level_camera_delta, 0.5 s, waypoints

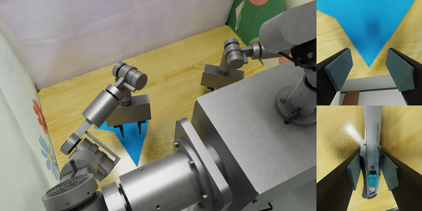R 247 976 673, 0 100 -3, 97 0 -26, 33. L -100 916 473, 4 98 -20, 98 0 20, 53. Camera 992, 0 84 54, 100 0 0

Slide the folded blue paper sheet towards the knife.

R499501499500500499526 L500500500500499500501
